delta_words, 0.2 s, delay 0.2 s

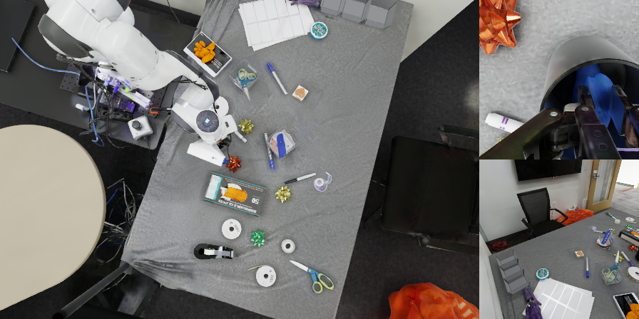R -103 1231 230, -1 100 1, -92 -1 39, 20. Camera 1312, 0 99 12, 100 0 0

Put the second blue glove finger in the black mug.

R right 2 up 1 near 3 tipaway 0 close 20
